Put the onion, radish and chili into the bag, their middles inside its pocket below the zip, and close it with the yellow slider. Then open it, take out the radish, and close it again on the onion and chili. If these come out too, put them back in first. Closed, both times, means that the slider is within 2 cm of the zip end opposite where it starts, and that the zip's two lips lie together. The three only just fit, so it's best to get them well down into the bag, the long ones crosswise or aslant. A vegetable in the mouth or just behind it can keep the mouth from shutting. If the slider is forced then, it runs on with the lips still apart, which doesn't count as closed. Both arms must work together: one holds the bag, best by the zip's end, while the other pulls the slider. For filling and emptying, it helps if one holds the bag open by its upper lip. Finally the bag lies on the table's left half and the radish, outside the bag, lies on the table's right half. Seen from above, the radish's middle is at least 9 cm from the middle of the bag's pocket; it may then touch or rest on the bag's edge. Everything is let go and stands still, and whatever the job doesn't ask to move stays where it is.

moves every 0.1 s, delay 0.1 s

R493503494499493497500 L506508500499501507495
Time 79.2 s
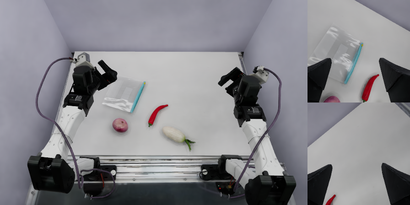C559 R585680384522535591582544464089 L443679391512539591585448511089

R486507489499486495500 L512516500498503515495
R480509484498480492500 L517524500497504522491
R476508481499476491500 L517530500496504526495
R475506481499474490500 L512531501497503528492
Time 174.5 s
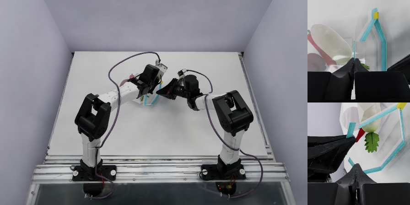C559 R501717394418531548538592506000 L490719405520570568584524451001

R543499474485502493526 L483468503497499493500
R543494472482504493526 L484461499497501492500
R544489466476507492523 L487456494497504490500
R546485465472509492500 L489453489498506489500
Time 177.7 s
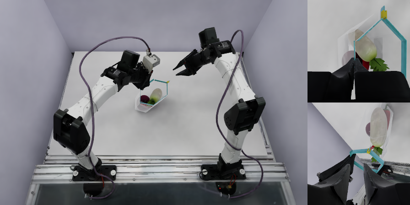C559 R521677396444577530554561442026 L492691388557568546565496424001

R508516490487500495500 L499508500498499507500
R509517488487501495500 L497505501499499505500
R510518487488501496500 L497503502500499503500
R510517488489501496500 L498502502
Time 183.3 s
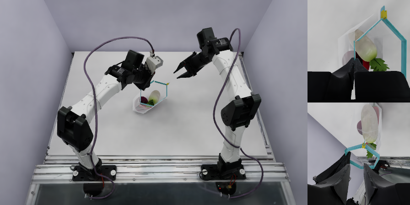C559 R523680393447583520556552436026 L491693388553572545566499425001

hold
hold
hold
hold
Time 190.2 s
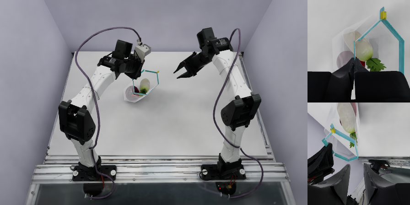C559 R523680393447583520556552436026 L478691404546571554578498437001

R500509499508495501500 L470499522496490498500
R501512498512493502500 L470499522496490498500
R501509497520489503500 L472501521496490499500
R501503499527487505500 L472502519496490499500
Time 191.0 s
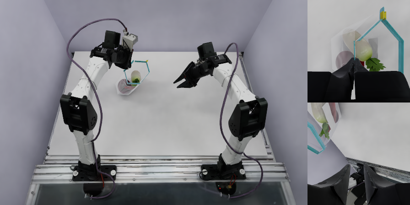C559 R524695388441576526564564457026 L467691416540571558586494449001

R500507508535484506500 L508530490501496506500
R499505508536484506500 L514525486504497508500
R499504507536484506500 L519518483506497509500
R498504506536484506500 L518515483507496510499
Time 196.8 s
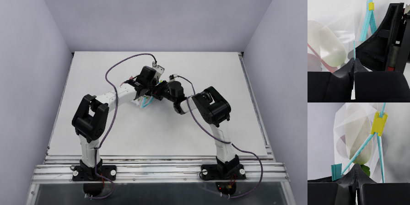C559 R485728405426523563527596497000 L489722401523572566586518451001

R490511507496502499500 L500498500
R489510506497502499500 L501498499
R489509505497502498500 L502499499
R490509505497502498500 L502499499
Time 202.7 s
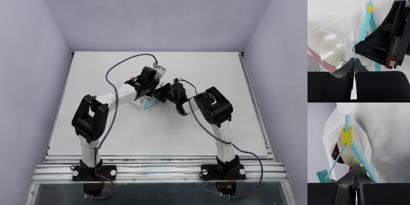C559 R495732404431531566527595484000 L492722400527572564585514449002

R532481478502489502500 L488498509505496507499
R529481480502488502500 L488499509507496511499
R527484481501486502500 L490500508510497515499
R528489485500484502524 L491501507513497521499
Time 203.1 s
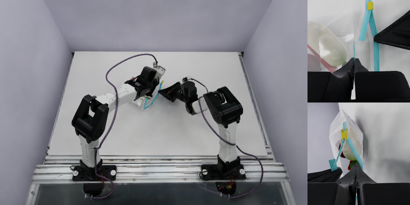C559 R504729403429530563526595484000 L491722400525572565585515450001

R526491490499484502524 L492503507516497526499
R519492494499482503521 L490505509518496530500
R511491498500480504500 L487506513520496532500
R509493501500480505500 L485509515521495533500
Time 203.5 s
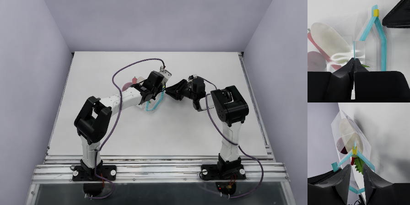C559 R513728405424530557525595484023 L494721397517569570580532449001

R511502500497480504500 L483509515521494534500
R513507498495481503500 L484506514522494535500
R513506497495480504500 L485503514523494535500
R513503497496480504500 L485501512523494534500
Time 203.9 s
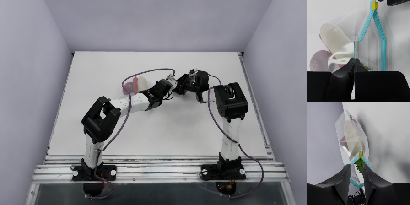C559 R518728412416528547524596486023 L495725398501560580566560454001

R513503497496480505500 L485500511523493534500
R514503497495481505500 L484498510521492530528
R514503497495481505500 L485496509519492527528
R510502491495484504500 L484494507515492521524
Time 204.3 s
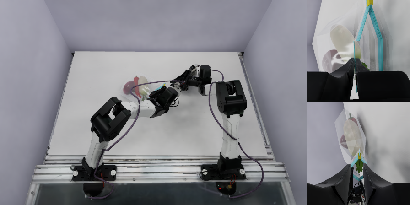C559 R522729418411526537523596486023 L496727399491547588550579463026

R506501485496487504500 L484493506512492516500
R502500480497489503500 L485492499510492513500
R500498481498491503500 L487492493508492511500
R501497484499492503500 L488492479507492510500
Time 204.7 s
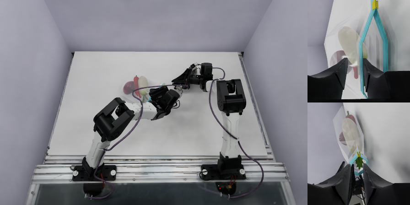C559 R523730418409527532523596485023 L495725399489541591545583468028

R501496486500493504500 L489488470507493509500
R501496487500494503500 L480488462509496510526
R501496490500495503500 L472484459512498510526
R501498493500497502500 L470482469514498509519
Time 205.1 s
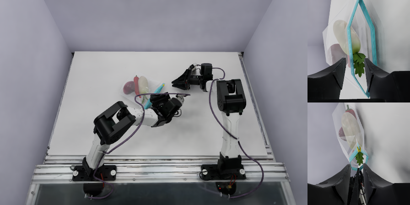C559 R523729416407525527522597486023 L495728387491541591537586465053

R501499495 L469482475517499508500
R501500497 L470484477519501508500
R500501498 L466487472520502509500
L475482482518500506500
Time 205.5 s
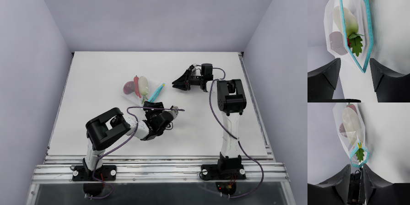C559 R523729414406524525521597486023 L486731376497534594526591468054

L479479487518499504500
R500498502 L480478490517498502500
R500498502 L475484487516498503500
R500498502 L475488486514497504500
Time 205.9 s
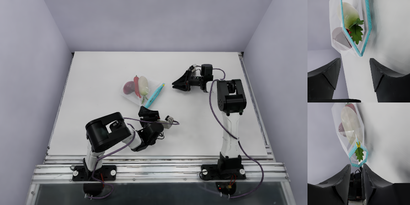C559 R523730414406524525521597485023 L483730371505525597521594475054

R500498502 L480488492512495503500
R500498502 L482494499509493503500
R500498502 L483498503507492503500
R500498502 L482502505506492503500
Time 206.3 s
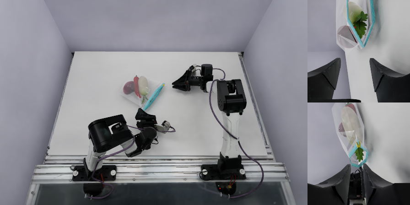C559 R523730414406524525521597486023 L482729369509518598521596481054

R500498502 L481505505505492504500
R500499501 L481506506504492504500
L480505507504492504500
L480504507503492504500
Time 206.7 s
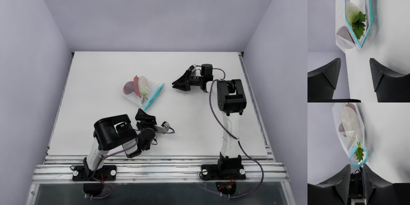C559 R523729414406524525521597486023 L481731370509516598521596482054

L481503505503492504500
L483501503503492504500
L484501502503492504500
L483501502502492504500
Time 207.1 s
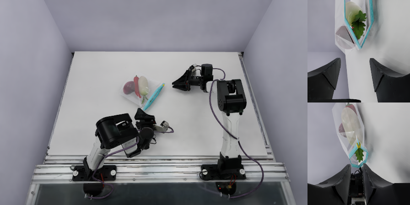C559 R523730414406524525521597486023 L480731370509516598521596483054

L483501502502491504500
L484501502502492504500
L487500501502493503500
L491499500502495502500
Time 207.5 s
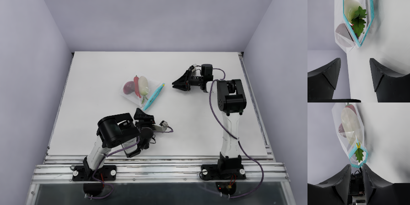C559 R523730414406524525521597486023 L478732371505515599519597484054

L494497500501496500500
L497498500
hold
hold
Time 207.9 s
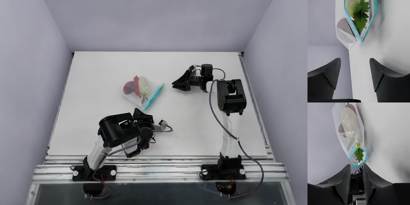C559 R523730414406524525521597486023 L476731371502514599518597486054

hold
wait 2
L502500500
L502499500
L502499500
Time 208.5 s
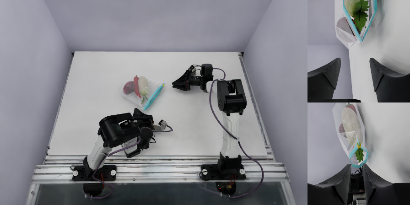C559 R523729414406524525521597486023 L476732371501514599518597486054

L502498500
L502497501
L502497501
L502498500
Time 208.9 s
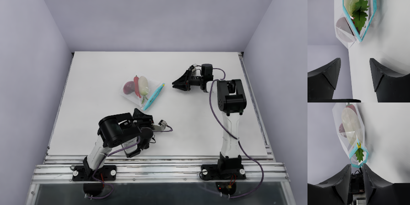C559 R523729414406524525521597486023 L476732371501514599518597486054

hold
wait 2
R498500492507501497506 L493495491
R496500484514502494506 L483490482
R495499477521503491505 L475486473
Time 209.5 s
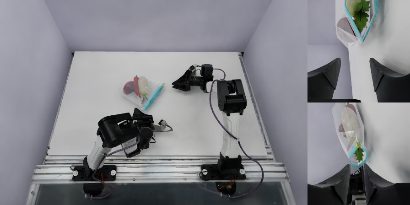C559 R524730412407525527522597486029 L474730370501514599519597486054

R494496479527503490500 L470485469
R491495481531502489500 L471486468
R491498482531502488500 L469488468
R492500482531503488500 L476494478500498503500
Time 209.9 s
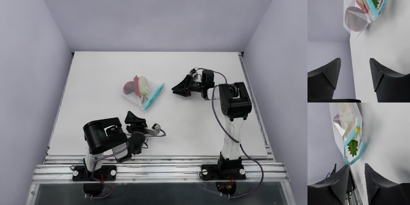C559 R522729404410527533530595504029 L467725362504513599521597486054

R493501482531504488500 L483499487499497504500
R494500483532504488500 L490505494499497505500
R494499485532504488500 L492507496499498505500
R492498487533504488500 L494505496499498504500
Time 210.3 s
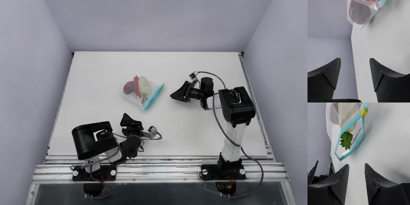C559 R520730393414527543541587527029 L464722359503513599521597487054

R491497489532504487500 L494505496499499503500
R488497492532503486500 L495504497499499503500
R486497495531503485500 L497504497
R483498500530503484500 L498503499
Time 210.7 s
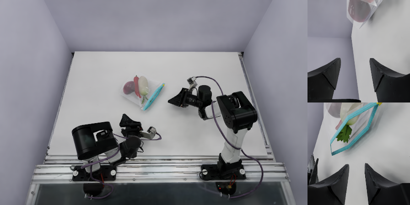C559 R517730387417526549549574545029 L463723358502513599520597487054

R481501502529503483500 L500502499
R480502503528503482500 L499502500
R481503503527503482500
R481503503526504481500
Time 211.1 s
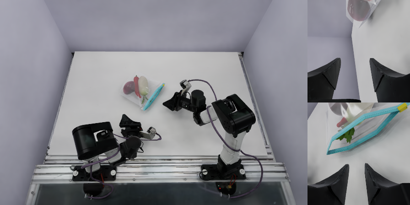C559 R509730384420525554559550563029 L462723358501514599519597486054

R481503504527504482500
R482503505526504482500
R483503505525504482500
R484506509522505484500
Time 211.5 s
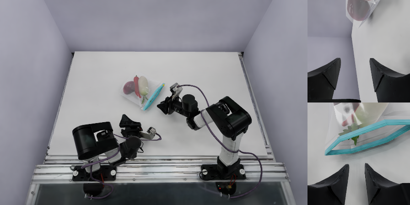C559 R502730383423524559563528572029 L462723358501514599519597486054

R484507512519505486500
R484509518514505489500
R483509523511505492500
R481508526508504494500
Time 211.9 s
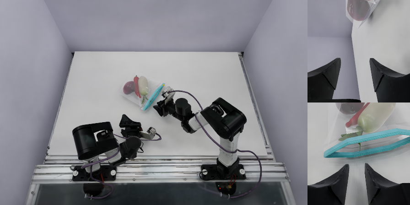C559 R497731383426524563567509574029 L462723358501514599519597486054

R480509525506503496500
R480511523504502496500
R481514521502502496500
R485516516501502496500
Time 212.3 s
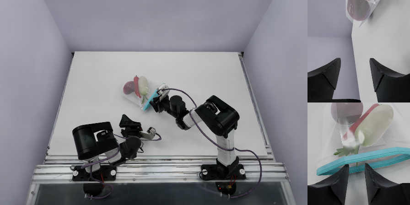C559 R492730389428520566568503573029 L462723358501514599519597486054

R489516512500502496500
R494516507500501496492
R495514505500501496492
R496513505500501497494
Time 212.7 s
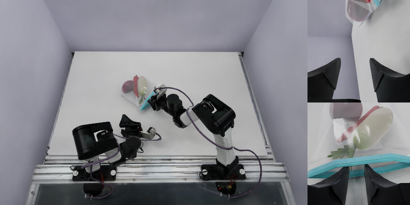C559 R490731392429520567569502573025 L462723358501514599519597486054

R496513505499501497500
R496513504499501497500
R496513504499501497500
R497512503499501497490
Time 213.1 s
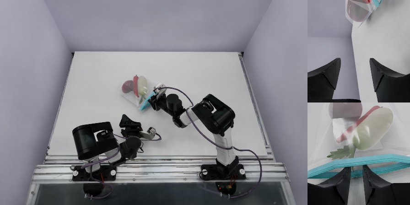C559 R489731392429521567569501572022 L462723358501514599519597486054

R498509502500501498490
R499504501500500499492
hold
R500498501
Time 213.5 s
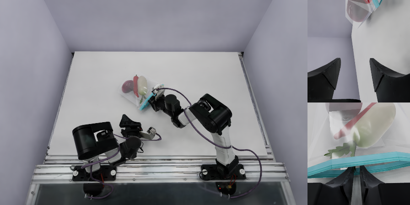C559 R489735393430523567569500572012 L462723358502514599519597486054

R500497501
R500498500500500501494
R500498500500500501494
R500498500
R500498500
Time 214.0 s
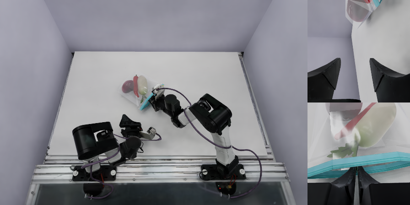C559 R489735393430523567569500572005 L462723358502514599519597486054

R500498500
R500498500
R500498500500500500495
R500498500500500500495
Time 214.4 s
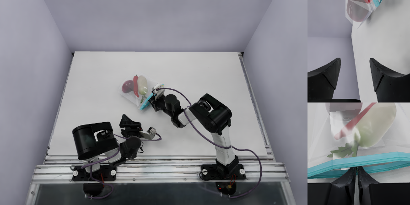C559 R489735393430523567569500572005 L462723358502514599519597486054

R503497498500504500500
R505496495500507500496
R507495493500511500496
R509494490500515500496
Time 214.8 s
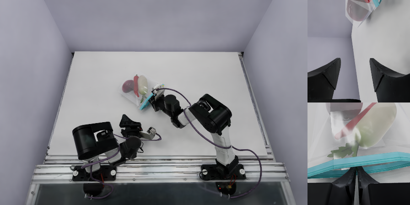C559 R489735393431523569571500571004 L462723358502514599519597486054

R510494492500513501496
R510494494500514501496
R509495495500515501496
R509495494500517501496
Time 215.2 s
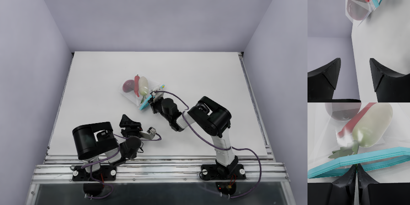C559 R489734390440523576578499562004 L462723358502514599519597486054

R508496492500518501496
R509496493500518501496
R510497494499518501496
R510497496499515500496
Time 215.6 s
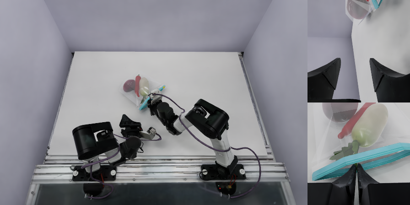C559 R488733388449522583585499553004 L462723358502514599519597486054

R510498499499512500496
R510498500499508500496
R509497502499506500496
R507497501499504500496
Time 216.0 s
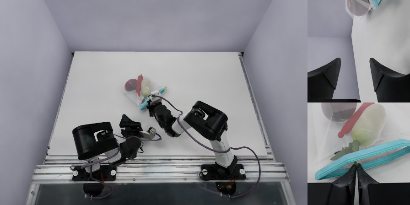C559 R489733387455522587589499546004 L462723358502514599519597486054

R506497500499504500496
R505498500499503499496
R504499500
hold
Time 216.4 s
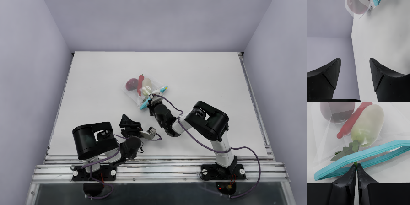C559 R491732388459523588591499543004 L462723358502514599519597486054

hold
hold
hold
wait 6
L499497509495501494511
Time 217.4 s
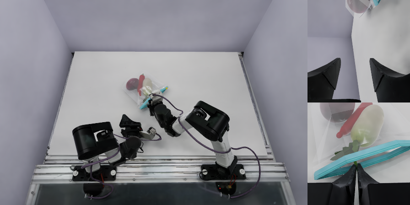C559 R491732388459523588591499542004 L462723358502514599519597486054

L497494518490501488511
L496491526486502482509
L499490530483503479500
L504499529480507481500
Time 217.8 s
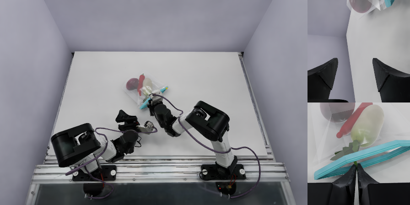C559 R491732388459523588591499542004 L459718364503519598535592481065

L505506528477509483500
L505506526477509482500
L506502525477509480500
L508497525478509478500
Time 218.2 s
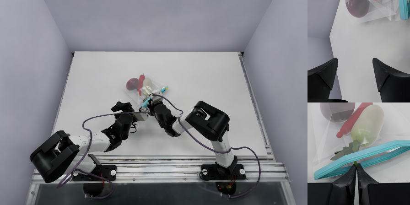C559 R491732388459523588591499542004 L457719374509536593549579464065

L508494525479509477500
L509492525480509476500
L509491524480509476500
L509493524480509476500
